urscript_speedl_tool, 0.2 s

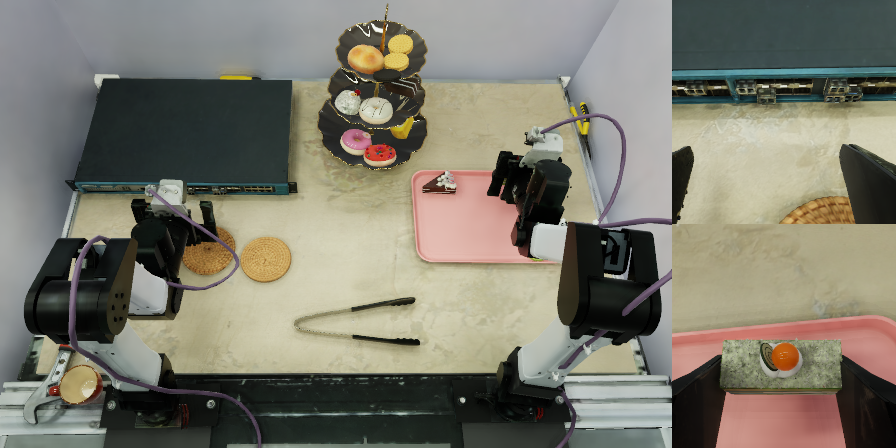R 375 879 585, 9 38 92, 99 0 -10, 63. L -291 900 512, 0 23 97, 100 3 -1, 88. Camera 954, 1 88 47, 100 -1 0

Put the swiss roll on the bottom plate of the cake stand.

speedl(in_tool([0.002, 0.004, -0.001, 0.00, 0.00, 0.00]), a=5) # right
rq_move(79) # right
speedl(in_tool([0.000, 0.000, 0.000, 0.00, 0.00, 0.00]), a=5) # left
rq_move(0) # left
